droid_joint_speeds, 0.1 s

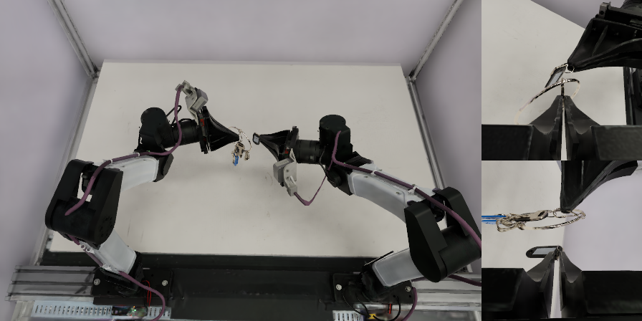R joints 26 84 43 22 -52 -84, 323 -23 201, 20 96 -21, 37 13 92, 2. L joints -16 94 42 57 58 -28, 332 53 209, 26 -96 -2, -89 -25 37, 2. Camera -171 21 956, 50 1 -87, 2 -100 0

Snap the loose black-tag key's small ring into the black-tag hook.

[-0.03, 0.01, 0.00, -0.02, -0.06, 0.00, 1.00, 0.00, -0.01, 0.00, -0.01, 0.00, 0.00, 1.00]
